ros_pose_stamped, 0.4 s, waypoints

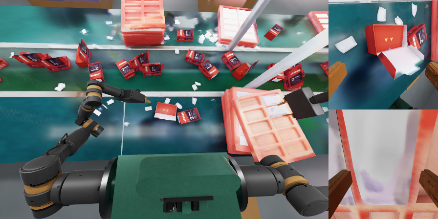R 311 -683 205, 1 0 -100, -98 -18 -1, 60. L 374 129 180, 4 -63 -77, -24 -76 61, 72. Camera 108 45 857, 30 -5 -95, -2 -100 5
right_pose: {position: {x: 0.3109, y: -0.6828, z: 0.2052}, orientation: {x: -0.768, y: 0.641, z: -0.005, w: 0.004}}
right_gripper: {position: 0.0599}
left_pose: {position: {x: 0.3740, y: 0.1291, z: 0.1800}, orientation: {x: 0.935, y: -0.107, z: 0.060, w: 0.332}}
left_gripper: {position: 0.0720}

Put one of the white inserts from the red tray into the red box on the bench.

right_pose: {position: {x: 0.3139, y: -0.6833, z: 0.1843}, orientation: {x: -0.770, y: 0.638, z: -0.004, w: 0.003}}
right_gripper: {position: 0.0600}
left_pose: {position: {x: 0.3739, y: 0.1291, z: 0.1797}, orientation: {x: 0.935, y: -0.107, z: 0.060, w: 0.331}}
left_gripper: {position: 0.0717}
